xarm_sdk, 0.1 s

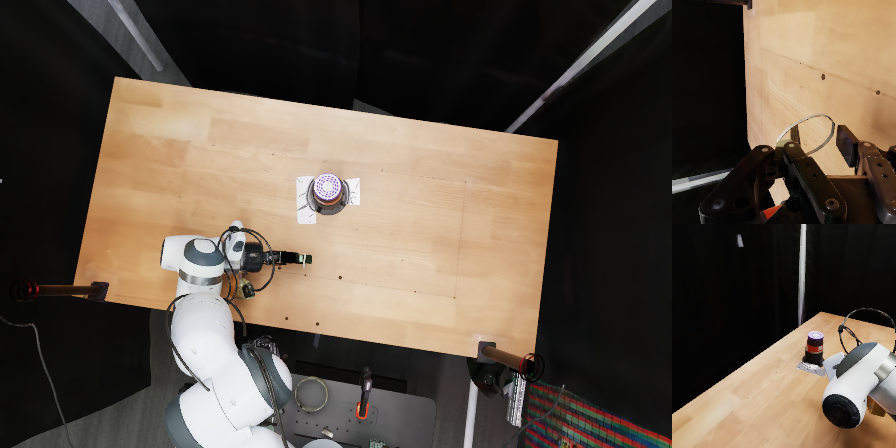R 485 137 66, 14 -91 -39, -6 39 -92, 41. Camera 423 47 1582, 11 2 -99, 18 -98 0
arm.set_servo_cartesian([485.0, 136.9, 66.4, -113.2, 0.2, -171.2])
arm.set_gripper_position(394)

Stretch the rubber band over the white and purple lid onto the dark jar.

arm.set_servo_cartesian([485.0, 136.3, 64.4, -113.1, 0.0, -171.2])
arm.set_gripper_position(386)
